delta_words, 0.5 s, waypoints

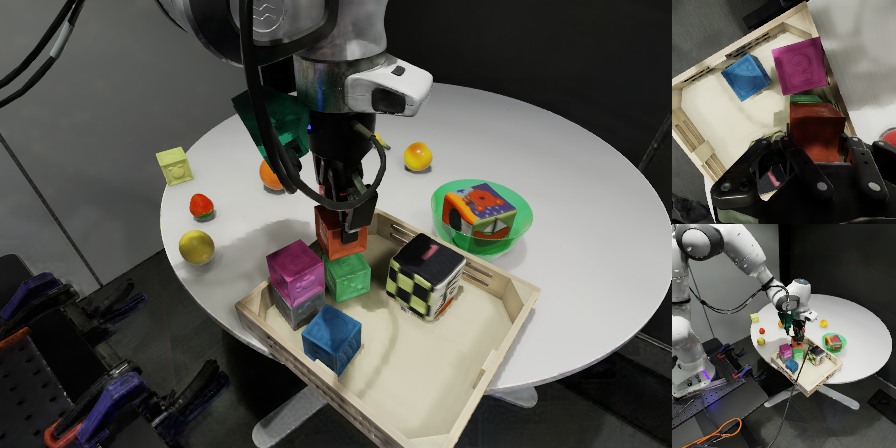R -1 328 373, -1 100 -2, -38 2 93, 48. Camera 461, -2 66 75, 100 2 0

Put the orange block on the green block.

R right 5 up 1 away 4 tipaway 1 close 40
